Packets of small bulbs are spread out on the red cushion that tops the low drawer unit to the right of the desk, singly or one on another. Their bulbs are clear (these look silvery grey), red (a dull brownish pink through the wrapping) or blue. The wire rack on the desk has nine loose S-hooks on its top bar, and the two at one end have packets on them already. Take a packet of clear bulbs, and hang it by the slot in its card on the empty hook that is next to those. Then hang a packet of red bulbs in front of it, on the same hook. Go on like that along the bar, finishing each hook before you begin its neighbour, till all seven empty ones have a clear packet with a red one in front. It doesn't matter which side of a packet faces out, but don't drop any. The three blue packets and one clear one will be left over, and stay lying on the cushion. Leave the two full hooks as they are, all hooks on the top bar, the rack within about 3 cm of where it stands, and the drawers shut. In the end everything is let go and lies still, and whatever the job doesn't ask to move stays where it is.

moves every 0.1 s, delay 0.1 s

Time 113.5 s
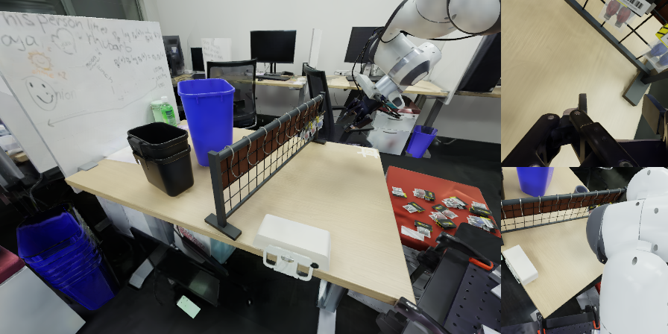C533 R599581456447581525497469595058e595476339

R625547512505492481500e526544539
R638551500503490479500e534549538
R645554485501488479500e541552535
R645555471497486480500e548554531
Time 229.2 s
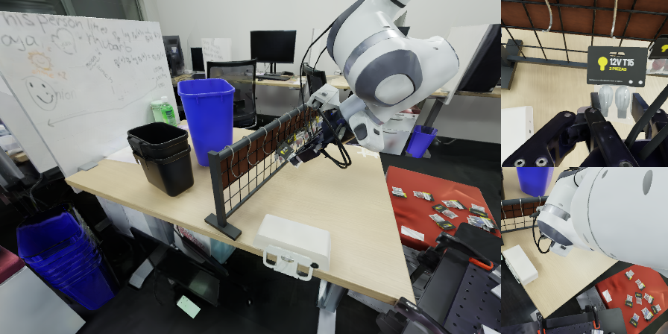C533 R531573374443576533550500587036e610443299

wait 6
R493499503
R485498507
R485500508
R491506506
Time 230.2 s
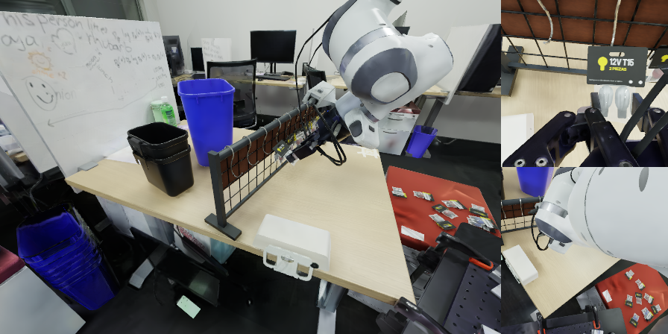C533 R527571375443575533550500587036e609444299

R497507503
R496506503
R496507503
R496508503
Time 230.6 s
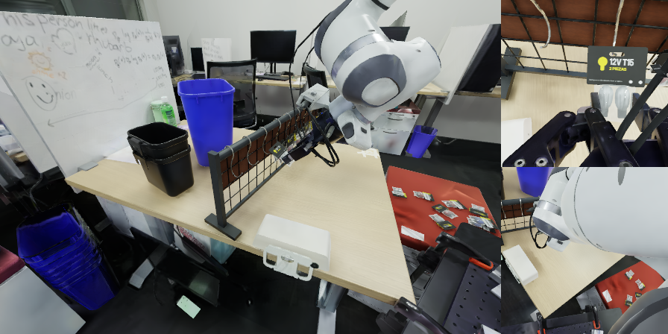C533 R526573377443576533550500587036e606445300

R496508503
R496507503
R495508504502500503490
R494510504503500505490
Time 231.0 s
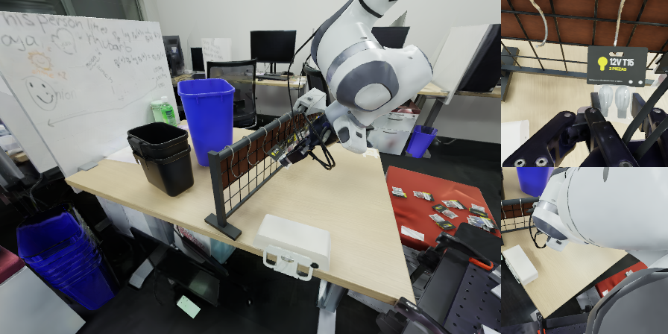C533 R524576378443575533550500587036e603447302

R494511506505500508490
R494511505505500508490
R494509504505501507490
R496506502503501504490
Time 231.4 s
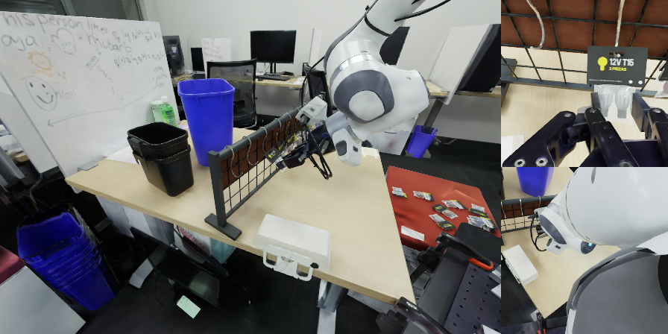C533 R522580379436567537550501587036e600448303

R495504502503500504490
R495504504503500505490
R496506505504500506490
R496507504504500506490
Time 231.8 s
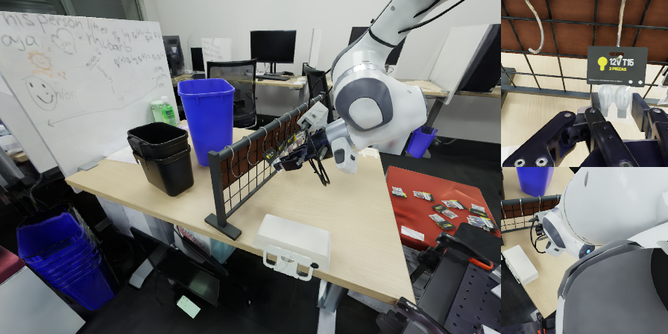C533 R520581381431561540550500586036e599450304

R496504503503500504490
R499502502
hold
Re496501495
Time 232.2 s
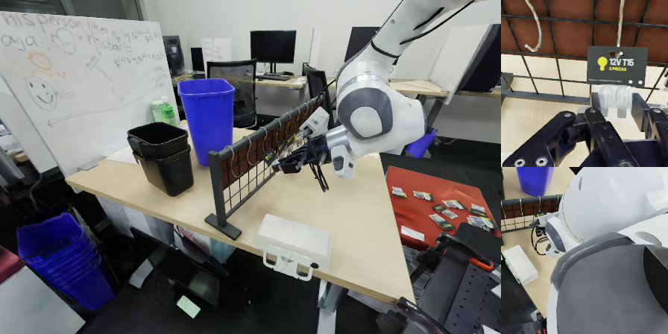C533 R519583381429557541550500587036e597451304

Re496501496
hold
hold
R500500503
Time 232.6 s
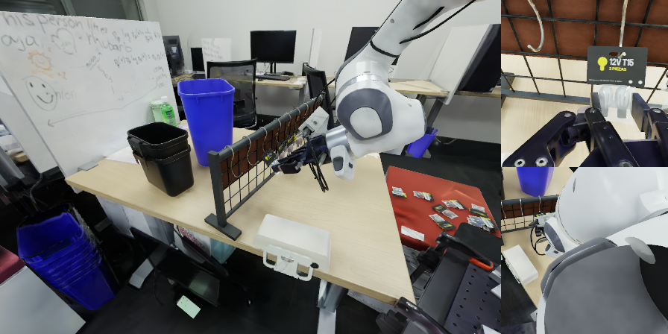C533 R519583381429557541550500587036e596451303

hold
hold
hold
hold
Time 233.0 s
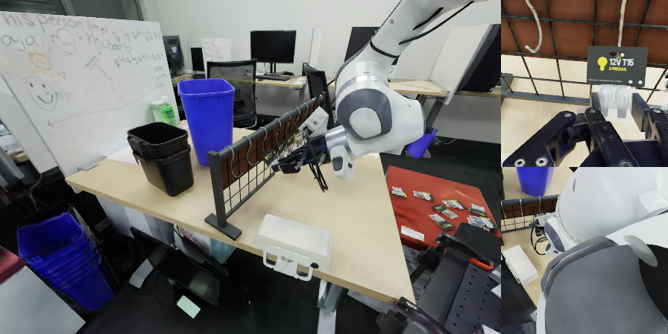C533 R519583381429557541550500587036e596451304

hold
hold
hold
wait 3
R500500500500500500516
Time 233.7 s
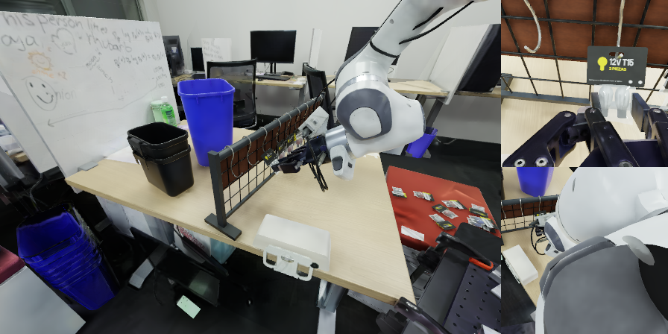C533 R519583382429557541550500586036e596451303

R501500500500500500516
R501500500500500500516
R500500500500500500507
hold
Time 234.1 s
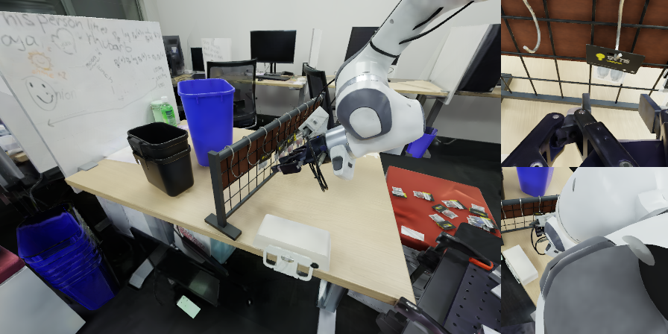C533 R519583382429557542550500586052e596451303

hold
hold
hold
hold
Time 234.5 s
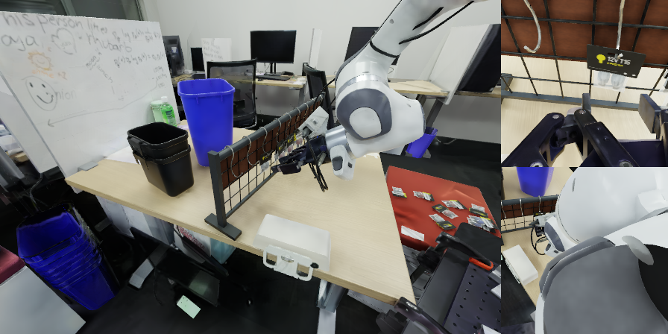C533 R519583382429557541550500586052e596451303

hold
hold
R507494495500500500506
R514487491500500500506
